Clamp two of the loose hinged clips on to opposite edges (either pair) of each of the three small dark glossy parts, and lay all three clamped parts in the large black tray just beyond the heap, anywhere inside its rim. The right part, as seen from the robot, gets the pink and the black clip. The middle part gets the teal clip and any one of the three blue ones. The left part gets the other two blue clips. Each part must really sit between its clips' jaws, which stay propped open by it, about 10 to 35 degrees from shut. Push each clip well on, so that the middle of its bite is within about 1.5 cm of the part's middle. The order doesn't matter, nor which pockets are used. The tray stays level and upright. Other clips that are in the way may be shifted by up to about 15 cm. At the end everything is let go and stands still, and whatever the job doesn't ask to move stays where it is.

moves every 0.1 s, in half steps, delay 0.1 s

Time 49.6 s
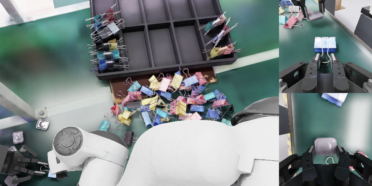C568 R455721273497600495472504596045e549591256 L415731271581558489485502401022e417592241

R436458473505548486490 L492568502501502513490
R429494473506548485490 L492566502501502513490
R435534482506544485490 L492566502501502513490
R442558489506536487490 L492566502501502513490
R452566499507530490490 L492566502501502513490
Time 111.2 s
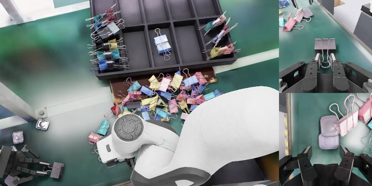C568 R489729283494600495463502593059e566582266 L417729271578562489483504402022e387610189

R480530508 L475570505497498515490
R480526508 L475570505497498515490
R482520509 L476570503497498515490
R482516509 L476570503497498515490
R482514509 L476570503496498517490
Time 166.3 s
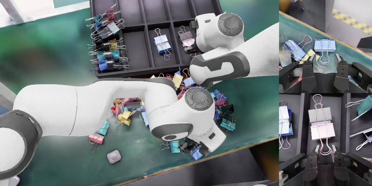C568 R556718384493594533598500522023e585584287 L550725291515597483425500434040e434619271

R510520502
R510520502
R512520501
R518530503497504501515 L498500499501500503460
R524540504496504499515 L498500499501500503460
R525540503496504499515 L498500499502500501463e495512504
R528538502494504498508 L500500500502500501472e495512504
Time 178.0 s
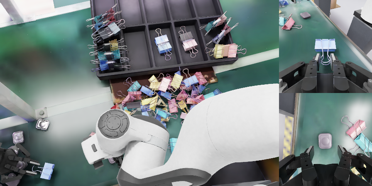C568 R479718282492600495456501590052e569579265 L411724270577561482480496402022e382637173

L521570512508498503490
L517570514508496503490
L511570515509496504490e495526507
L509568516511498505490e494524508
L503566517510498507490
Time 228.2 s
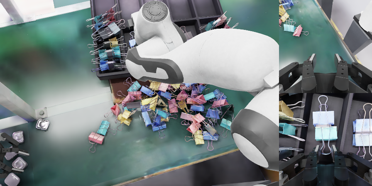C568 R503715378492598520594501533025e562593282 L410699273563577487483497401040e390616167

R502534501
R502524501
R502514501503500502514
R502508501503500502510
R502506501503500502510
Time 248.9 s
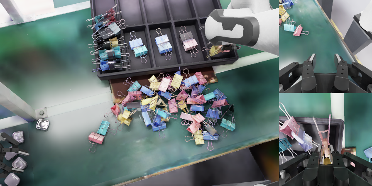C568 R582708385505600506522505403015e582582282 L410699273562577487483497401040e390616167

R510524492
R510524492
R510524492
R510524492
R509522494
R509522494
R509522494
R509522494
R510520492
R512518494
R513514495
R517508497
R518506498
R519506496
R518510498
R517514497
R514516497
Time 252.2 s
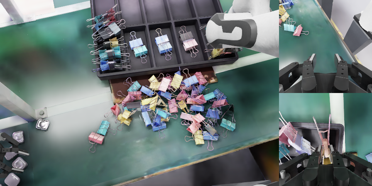C568 R585711385506600507521506402015e582583283 L410699273562577487483497401040e390616167

R497498498
R498498496
hold
hold
hold
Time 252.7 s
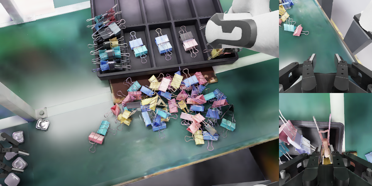C568 R584711385505600507522506403015e582583283 L410699273562577487483497401040e390616167

hold
hold
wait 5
R501498503500500500521
R501500503500500500521
R501500503500500500521
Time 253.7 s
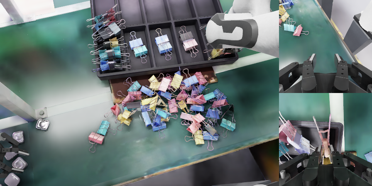C568 R584711384505600507522506403024e582583283 L410699273562577487483497401040e390616167

R501500503500500500512
hold
hold
hold
hold
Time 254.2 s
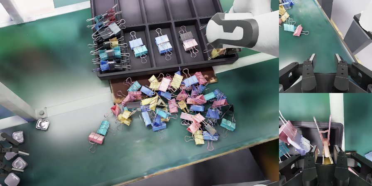C568 R584711385505600507522506403036e583582283 L410699273562577487483497401040e390616167

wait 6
R499494502
R500486500
R501462498
R502442494
R513410492
R525386488
R536370486
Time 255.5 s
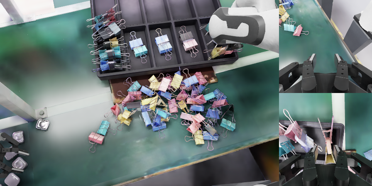C568 R585702386504600508524507403036e586579279 L410699273562577487483497401040e390616167

R545362485
R540386481498506496500
R533412481498506496500
R518452481498506496500
R507480483496506495500
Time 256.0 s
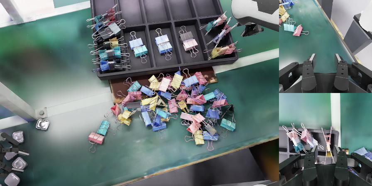C568 R592681386503600509524508403036e594573271 L410699273562577487483497401040e390616167

R503498485496506495500
R503504485497506493500
R504504488497506493500
R504504488497506493500
R502502490498504496500
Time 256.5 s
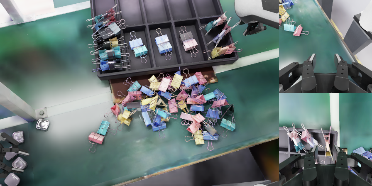C568 R592681385504600508523507403036e595573270 L410699273562577487483497401040e390616167

R503502492
R505502493
R503500495
hold
hold
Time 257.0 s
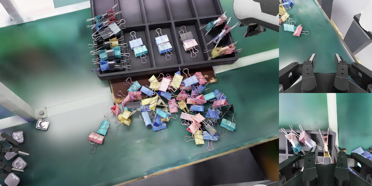C568 R593681384506600507522506403036e595573270 L410699273562577487483497401040e390616167

R498496499
R498496499
hold
hold
hold
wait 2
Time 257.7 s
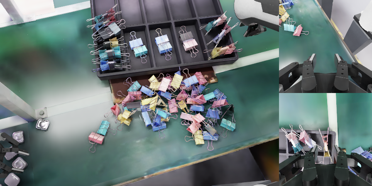C568 R592681384505600508522506403036e595572270 L410699273562577487483497401040e390616167

hold
hold
hold
hold
hold
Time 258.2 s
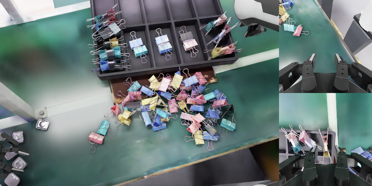C568 R592681384505600508522506403036e595572269 L410699273562577487483497401040e390616167

hold
hold
hold
hold
hold
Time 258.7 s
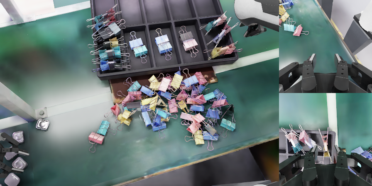C568 R592681384505600508522506403036e595572269 L410699273562577487483497401040e390616167

hold
hold
hold
hold
hold
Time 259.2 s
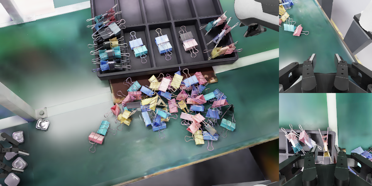C568 R592681384505600508522506403036e595572269 L410699273562577487483497401040e390616167

done
